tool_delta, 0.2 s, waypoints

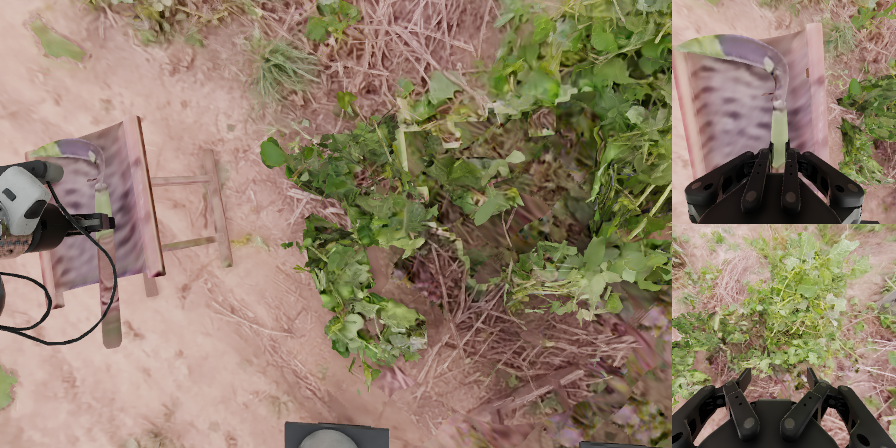R 496 513 -156, 3 88 47, 100 -4 2, 90. L -542 700 3, 7 100 3, 99 -7 11, 20. Camera 1033, -16 99 0, 99 16 0

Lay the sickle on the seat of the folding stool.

L507501507499500502480
